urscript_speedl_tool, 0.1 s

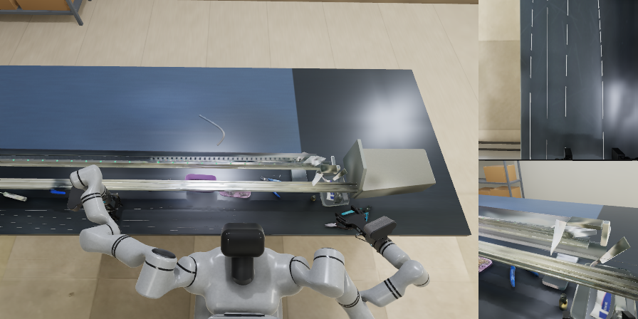R 438 1106 336, -33 56 76, 92 2 38, 66. L -502 1225 371, 1 100 -6, 1 6 100, 51. Camera 1254, 1 89 45, 100 -2 0

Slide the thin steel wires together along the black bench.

speedl(in_tool([0.000, 0.000, 0.000, 0.00, 0.00, 0.00]), a=5) # right
rq_move(0) # right
speedl(in_tool([-0.009, -0.002, 0.030, 0.00, 0.00, 0.00]), a=5) # left
rq_move(62) # left
